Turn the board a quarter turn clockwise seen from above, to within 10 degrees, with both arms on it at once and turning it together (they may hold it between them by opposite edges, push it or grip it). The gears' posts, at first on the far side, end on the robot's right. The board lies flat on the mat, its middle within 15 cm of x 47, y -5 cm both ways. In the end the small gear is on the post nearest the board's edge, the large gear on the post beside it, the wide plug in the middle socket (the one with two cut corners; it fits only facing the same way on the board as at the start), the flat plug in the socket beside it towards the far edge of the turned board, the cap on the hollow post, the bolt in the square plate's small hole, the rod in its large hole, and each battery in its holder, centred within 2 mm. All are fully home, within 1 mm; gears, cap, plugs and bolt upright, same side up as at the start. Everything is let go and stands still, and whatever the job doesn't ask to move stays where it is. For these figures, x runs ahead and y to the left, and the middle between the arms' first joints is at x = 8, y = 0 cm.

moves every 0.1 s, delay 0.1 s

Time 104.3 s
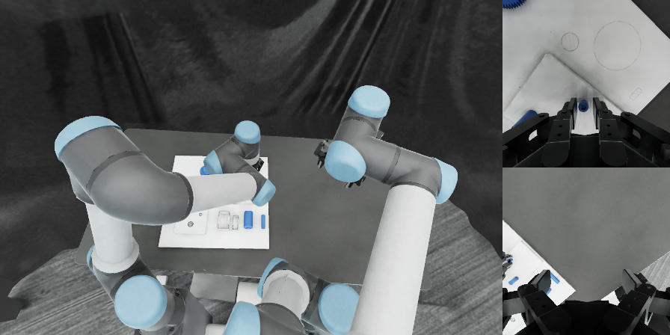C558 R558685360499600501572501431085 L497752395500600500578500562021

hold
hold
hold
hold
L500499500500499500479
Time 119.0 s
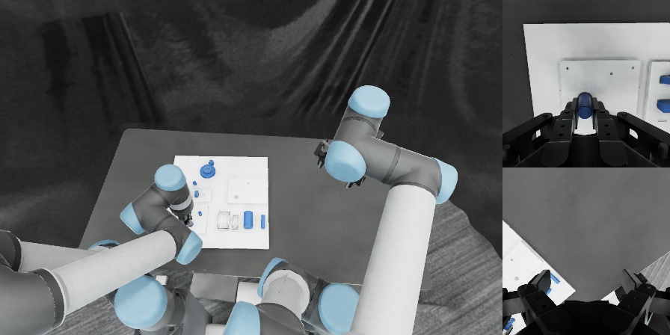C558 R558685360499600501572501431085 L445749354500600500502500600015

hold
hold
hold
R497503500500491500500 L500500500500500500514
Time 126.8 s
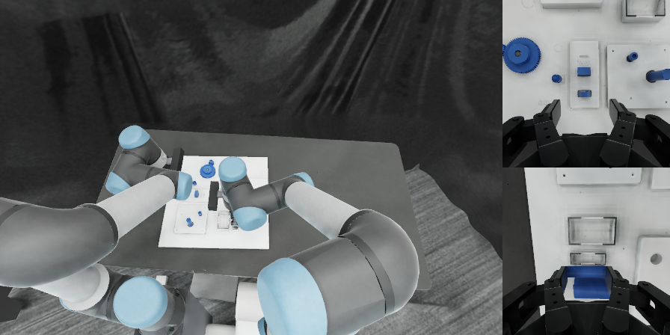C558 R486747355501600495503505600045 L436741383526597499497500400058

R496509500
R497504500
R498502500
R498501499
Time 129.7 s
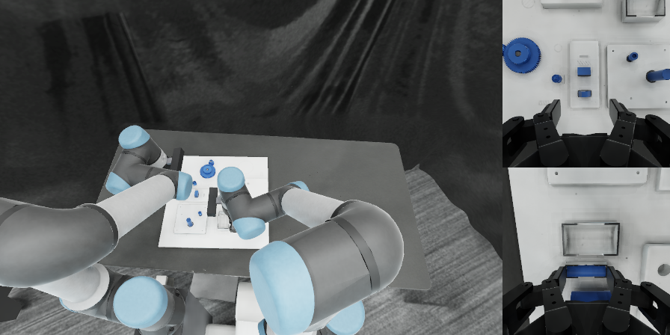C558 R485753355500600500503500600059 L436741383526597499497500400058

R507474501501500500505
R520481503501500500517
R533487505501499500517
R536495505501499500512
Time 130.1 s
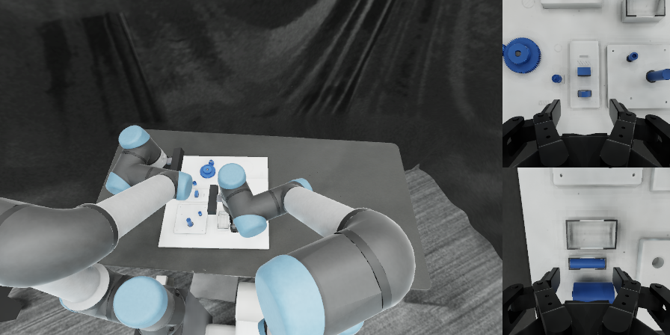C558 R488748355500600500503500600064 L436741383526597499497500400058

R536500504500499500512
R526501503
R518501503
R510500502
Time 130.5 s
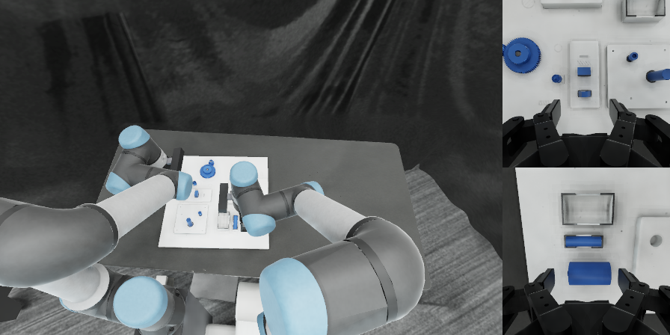C558 R495748356500600500502500600076 L436741383526597499497500400058

R506499502
R503498502
R502498502
R501498501
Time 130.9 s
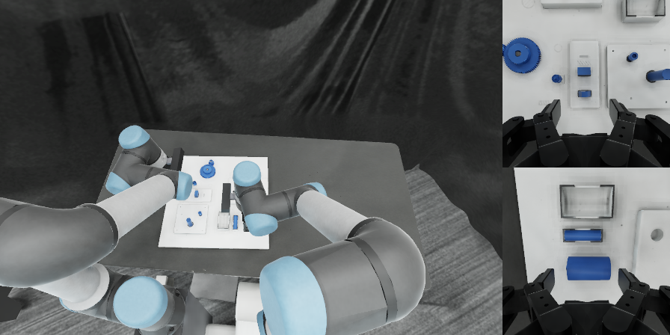C558 R496748356500600500502500600076 L436741383526597499497500400058

R501498501
hold
hold
hold
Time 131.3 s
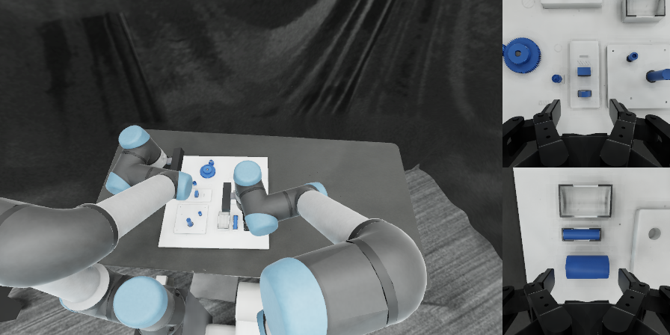C558 R497748356500600500502500600076 L436741383526597499497500400058

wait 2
R500504500
R500507501
R500511501
R500513501
R500512500500500500489
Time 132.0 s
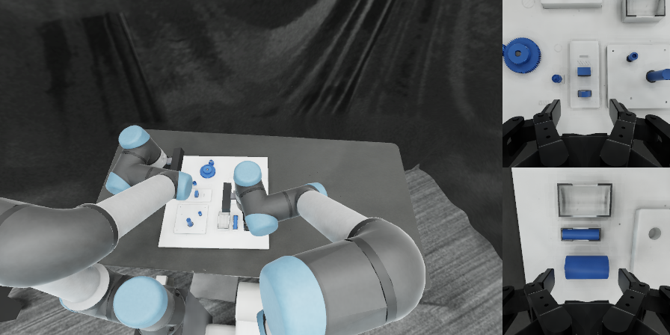C558 R497749357500600500502500600076 L436741383526597499497500400058

R500511500500500500489
R500508500500500500489
R500506500
R500504499
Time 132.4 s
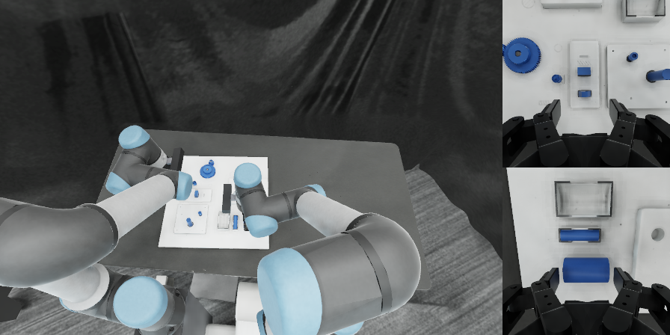C558 R497751357500600501502499600065 L436741383526597499497500400058

R500503499
R500502499
hold
hold
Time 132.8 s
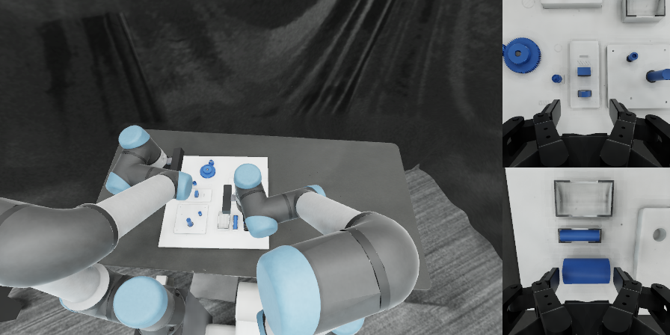C558 R497752357500600500502500600065 L436741383526597499497500400058

hold
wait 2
R500499500500500500460
R500499500500500500460
R500498500500500500460
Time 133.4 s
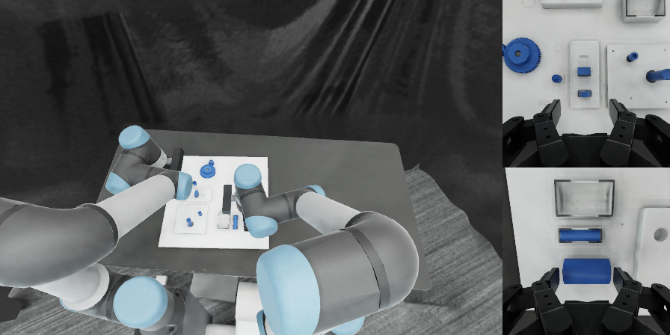C558 R497752356500600500502500600064 L436741383526597499497500400058

R500498500
R494486500500500500460
R487476501501500500460
R469472502501500500460
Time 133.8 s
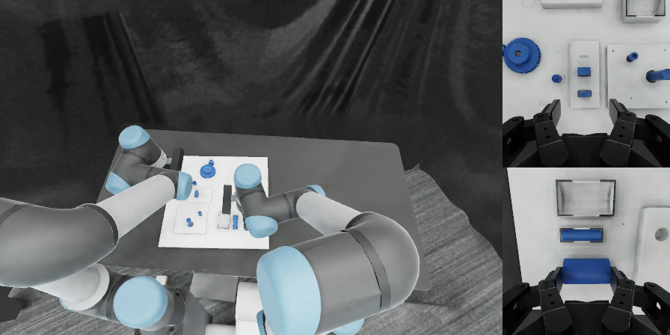C558 R496750356500600500502500600054 L436741383526597499497500400058

R453471503
R443479503
R436487503
R446496502
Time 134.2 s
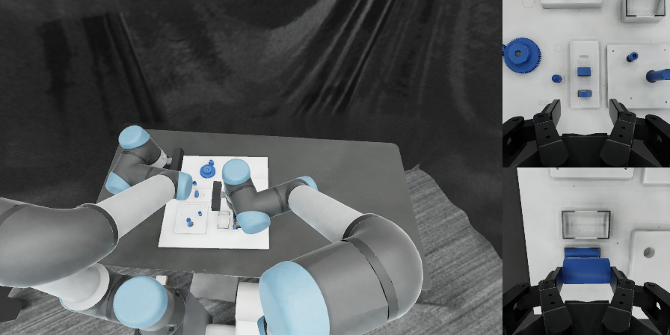C558 R486744356500600500502500600054 L436741383526597499497500400058

R458502501
R472503501
R484503501
R491502501
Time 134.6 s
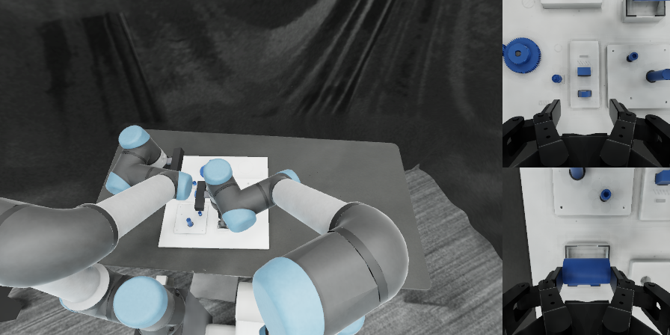C558 R476745356500600500502500600054 L436741383526597499497500400058

R495501501
R497500501
R498500502
R499499502
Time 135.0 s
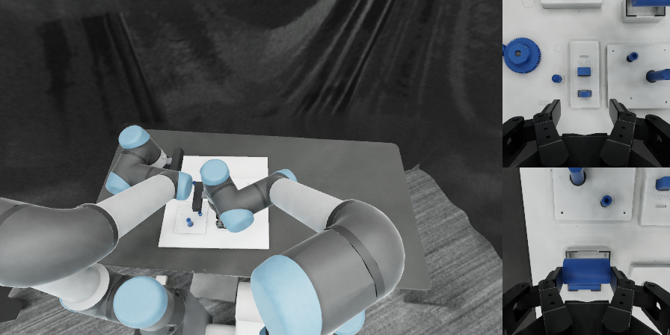C558 R475745356500600500502500600054 L436741383526597499497500400058

hold
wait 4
R501503500499501500490
R501507500
R501508500
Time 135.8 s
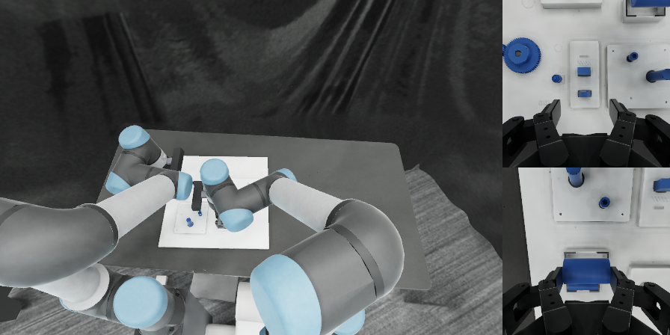C558 R475745356500600501503499600054 L436741383526597499497500400058

R501508500
R501508501
R501508501
R501510500
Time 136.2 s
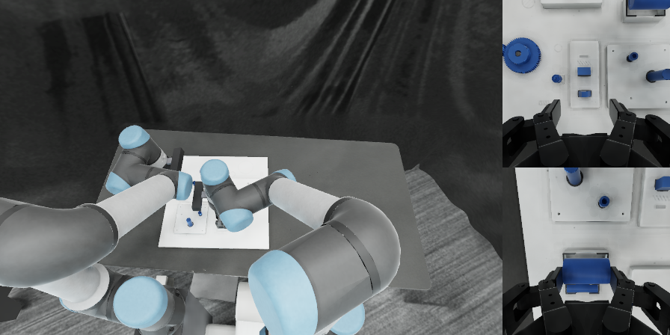C558 R475747357500600500503500600054 L436741383526597499497500400058

R501512500
R501512499
R501513498
R501511498
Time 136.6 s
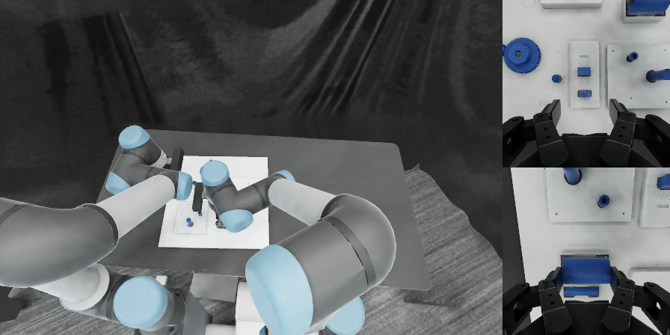C558 R475749357500600500503500600054 L436741383526597499497500400058

R501510497
R501508498
R501506498
R501504498
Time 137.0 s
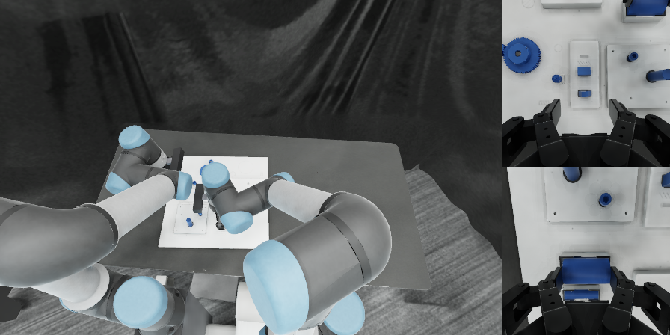C558 R475751357500600500503500600054 L436741383526597499497500400058

R501503498
R501502498
R501502498
hold
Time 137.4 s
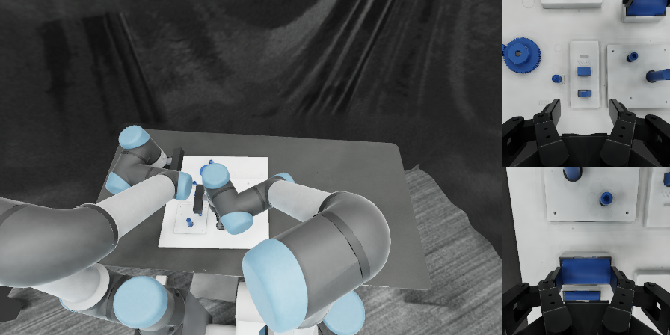C558 R475752357500600500503500600054 L436741383526597499497500400058

hold
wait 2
R500500500500501500521 L500506500
R500500500500501500521 L500512500
R500500500501501505521 L500523500
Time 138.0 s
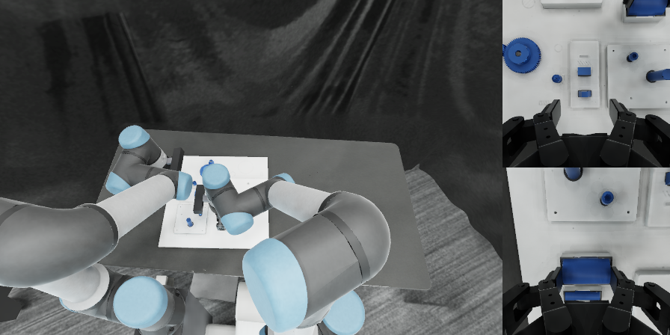C558 R475752357500600500504500600054 L436741383526596500497500400058

R499501500501500510521 L500532500
R499505500502500517516 L500537499
R498507500502499524500 L500540499
R498509501503499526500 L500535498
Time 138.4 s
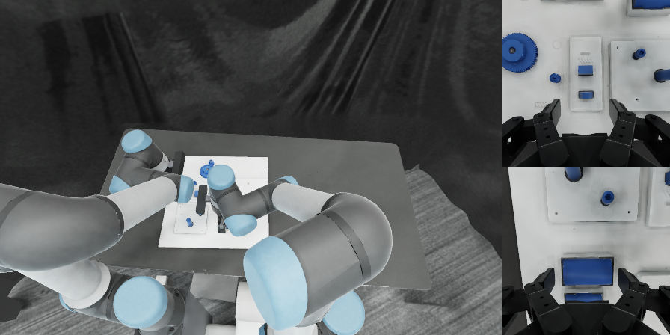C558 R475753356491600500504501600075 L436748383526596500497501400058

R498509501503499526500 L499530498
R498507501503499521500 L499523498
R499506501502499516500 L499517498
R499503501502499510490 L500511498499499500493
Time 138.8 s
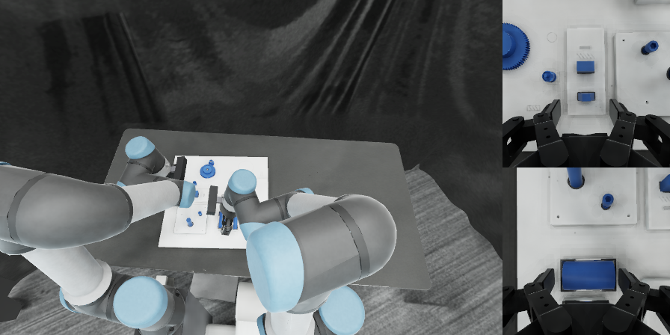C558 R475756356471596501504500600076 L436754383526596500497501400058

R499501501501499506490 L500507498499499500493
R500500501501500503490 L500504498499500500493
L500503498
L499502498
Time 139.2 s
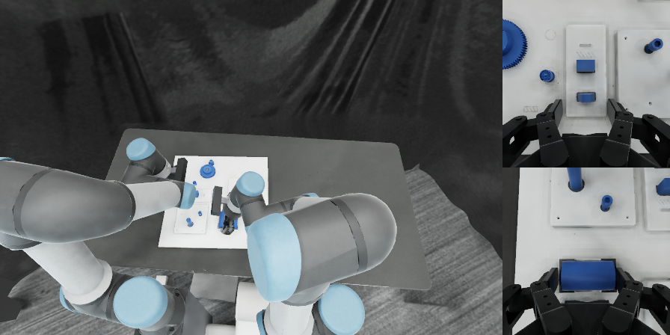C558 R475756356466594501504500600066 L436755383526596500498500400051

L499502499
hold
hold
hold
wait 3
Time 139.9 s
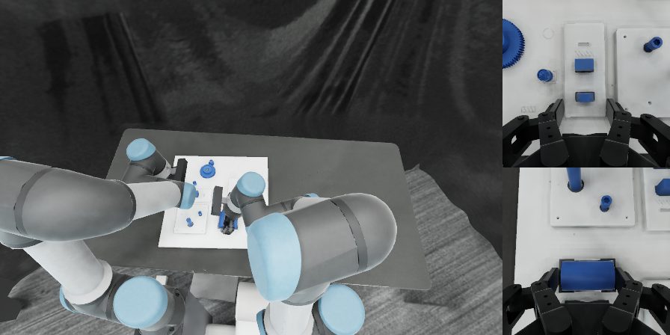C558 R475756356466594502504500600066 L435756383526596499497500400051

R500498500 L500498500
R500497500 L501497500
R500495500500499500460 L501495500500499500460
R500493500500499500460 L501493500501499500460
R499492500500499500460 L501491501501499500460
R499490501 L501490501
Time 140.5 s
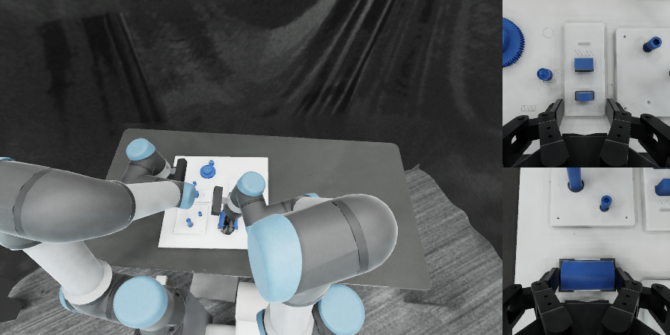C558 R475755356466594501504500600062 L435755382526596499498499400048

R499489501501499500460 L501489501501500500460
R499488502501500500460 L501488502501500500460
R498486502501501500460 L502487505501502500460
R498485503501503500490 L503486508501504500490
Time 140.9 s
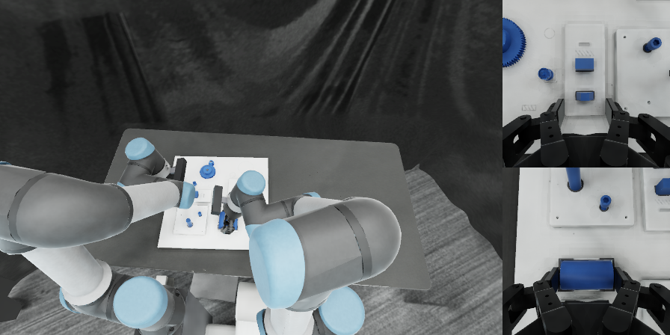C558 R475754355466594500504501600062 L435754382526596498498499400048

R496486502501508500490 L507486514501509500490
R494486502502512500490 L510487519501513500490
R492489502502519500490 L516490527502520500490
R490491503502525500490 L521492533502526500490
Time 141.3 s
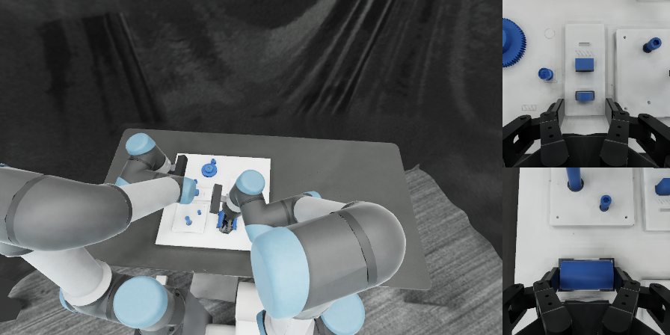C558 R474752355467594502511501599062 L437751385526596496490499400048

R487493504502531500490 L529495539501532500490
R486494506502536500490 L535496543501536500490
R485495508502539500490 L541497544501539500490
R484496511502541500490 L545498544501541500490
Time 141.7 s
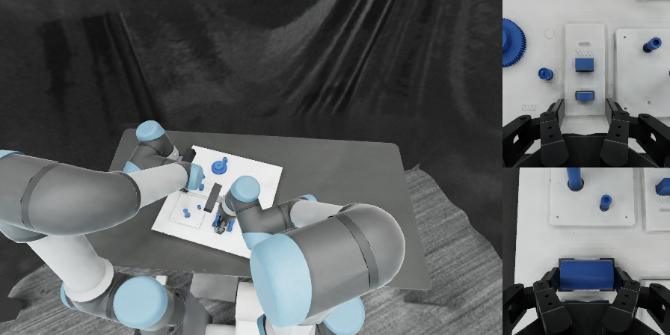C558 R471751355469594511537501593062 L443750394524596490464499407048

R485496514502541500490 L550498542501542500490
R485496517502542500490 L553498540501542500490
R487496520502542500490 L556498537501542500490
R488496523502542500490 L559498534501542500490
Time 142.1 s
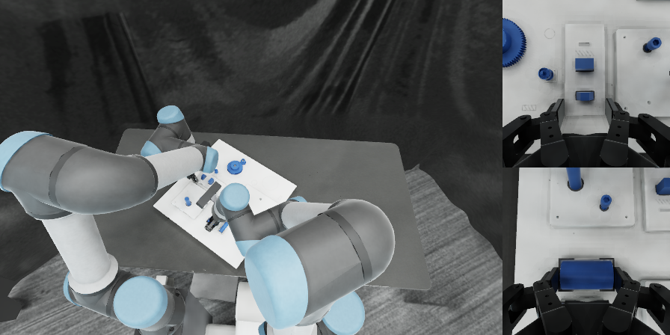C558 R468751358475595521566501575062 L454750403520596482435499424048

R490496526502542500490 L562498530501542500490
R492496528502542500490 L564498527501542500490
R494496530502542500490 L566498522501542500490
R497496532502542500490 L567498518501542500490
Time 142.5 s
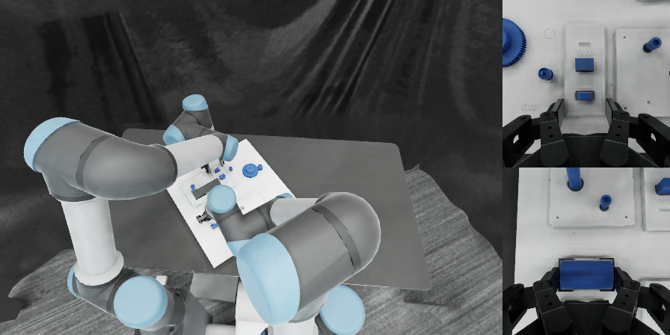C558 R466751363484595529588500548062 L469750410513596477413500451048

R500496533502540500490 L566498513501541500490
R502496533502539500490 L564498510500539500490
R504498530502534500490 L556500506500534500490
R505499527501530500490 L549502503500530500490
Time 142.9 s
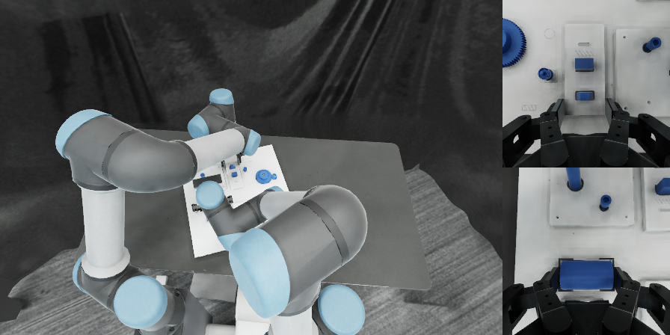C558 R466751370495594532599500516062 L484750414505596474402500483048

R504503522501522500490 L538505501501523500490
R504506517501517500490 L528508500501517500490
R503507512501511500490 L518510501501511500490
R502508509502506500490 L511511501501507500490
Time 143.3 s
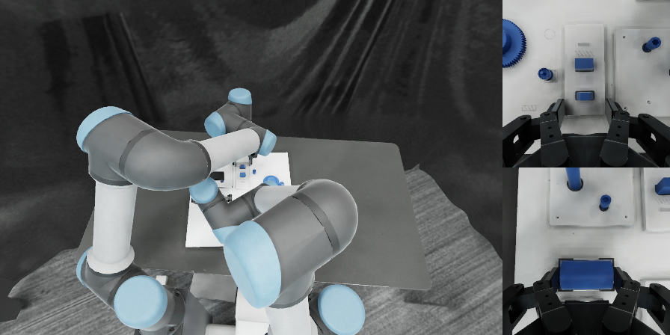C558 R466753374501595533600500498062 L492752414500596473400500501048

R501507507502503500490 L507511501501504500490
R501505506 L504510502
R501502505 L503508502
R500500504 L502505502
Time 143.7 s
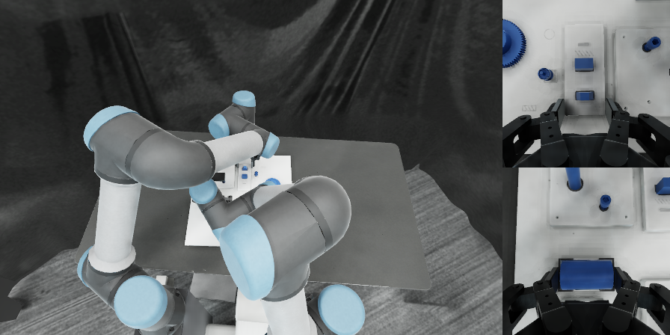C558 R467755375501594533600500496063 L493755414500596473400501503048

R500499504501500500514 L501503501501500501514
R500498503501500500511 L501501501501500501508
R500495502501500500511 L501498502501500501508
R500492501501500500511 L501495502501500500508
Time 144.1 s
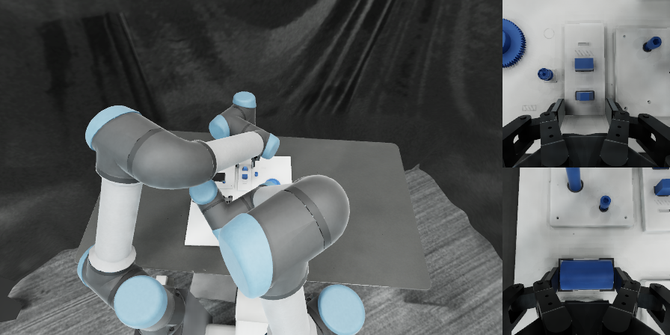C558 R467755375502594533600500496067 L494755414499596473400500503048

R499481497501500500507 L501483505500500500508
R498470492 L502471508
R498460488500500500511 L502460511500500500529
R497454484500500500511 L502452514501500500529
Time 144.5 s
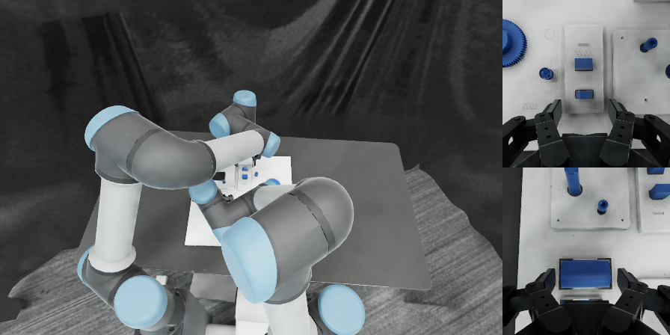C558 R467751374502594534600500495074 L493752415499596473400500504056

R497456485500500500511 L502454513501500500529
R497461486500500500511 L502458512501500499529
R497472490 L502469509501500499520
R498481494 L501478506501500499506
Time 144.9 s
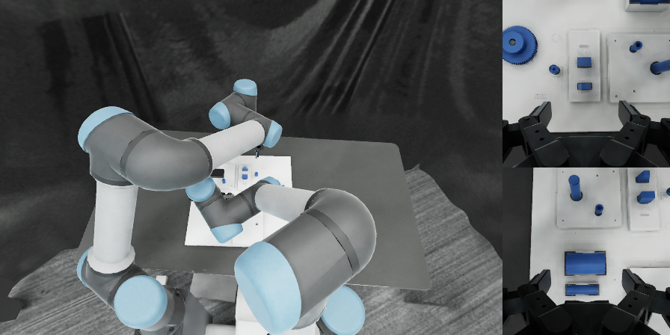C558 R467742371502594534600499495084 L494743418498596473400499504085

R498488496 L501486504
R498492498 L501490503
R498495499 L501493503
R498496499 L501494502
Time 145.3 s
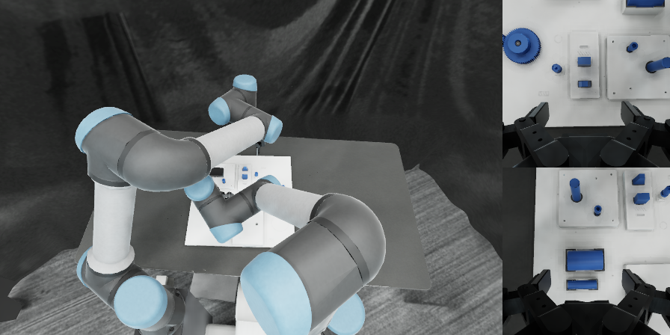C558 R467740370502594534600499495084 L494740418499596473400500504085

R498497499 L501495502
R498498499 L501496501
L501498501
hold
